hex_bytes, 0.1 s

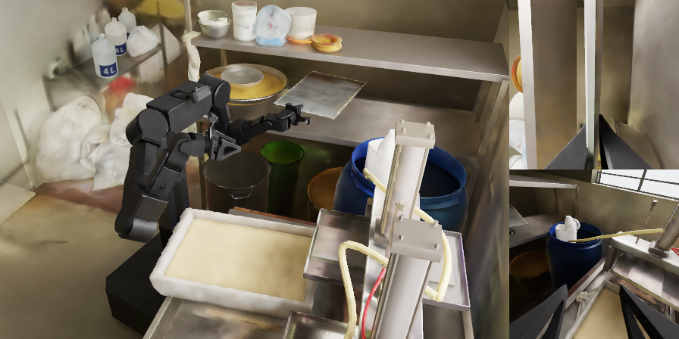R -65 786 1287, 94 21 28, 31 -14 -94, 59. L 224 996 1990, 60 -8 80, 4 100 8, 6. Base. Camera 1246, 0 56 83, 100 0 0

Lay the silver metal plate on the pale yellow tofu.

80080080080080080068A800800800800800800FFF7D37D27FE
